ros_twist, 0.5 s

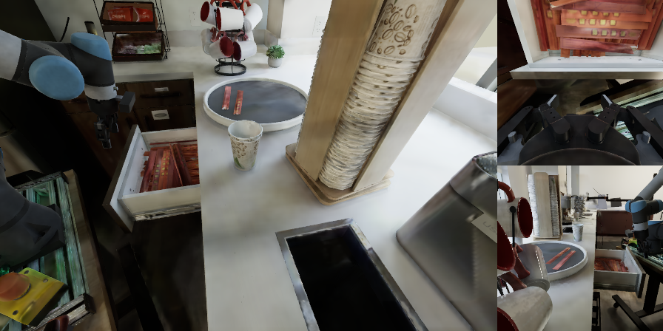R 266 196 -5, -21 11 -97, -44 -90 0, 84. Camera 271 -527 403, 47 56 -68, 78 -63 2

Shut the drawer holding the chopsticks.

twist: {linear: {x: 0.001, y: 0.000, z: -0.039}, angular: {x: 0.00, y: -0.01, z: 0.00}}
gripper: {position: 0.034}
